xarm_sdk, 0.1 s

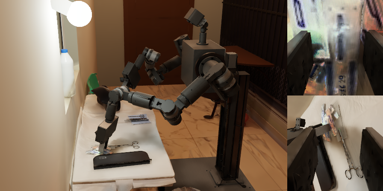R 466 50 225, 50 58 -64, -28 -59 -76, 27. L 582 330 26, 23 -10 -97, -40 -92 0, 33. Camera 526 1775 833, -10 -93 -34, -99 10 0
right.set_servo_cartesian([466.2, 49.6, 225.4, -130.2, -7.9, -34.2])
right.set_gripper_position(263)
left.set_servo_cartesian([581.5, 330.2, 26.3, -179.9, -14.3, -23.8])
left.set_gripper_position(327)

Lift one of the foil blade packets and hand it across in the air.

right.set_servo_cartesian([466.1, 49.7, 225.4, -130.2, -7.9, -34.2])
right.set_gripper_position(251)
left.set_servo_cartesian([579.7, 329.0, 21.9, -179.8, -13.9, -23.8])
left.set_gripper_position(326)
